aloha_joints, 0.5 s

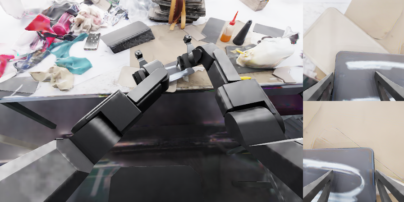R joints -39 7 13 -51 -18 18 57, 731 -151 49, 48 27 -84, 40 -91 -7, 71. L joints 36 5 -48 63 26 72 -55, 645 48 46, 50 21 -84, 47 -88 6, 70. Torso joints 62. Base. Camera 221 22 553, 50 -1 -86, -2 -100 0
[0.627, 0.090, -0.830, 1.107, 0.460, 1.262, -0.955, 0.70, -0.682, 0.128, 0.231, -0.899, -0.307, 0.318, 1.000, 0.71, 0.062, 0.000, 0.000, 0.000]

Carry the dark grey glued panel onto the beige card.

[0.627, 0.090, -0.830, 1.108, 0.460, 1.262, -0.955, 0.70, -0.682, 0.128, 0.231, -0.899, -0.307, 0.318, 1.000, 0.71, 0.062, -0.014, 0.020, -0.010]
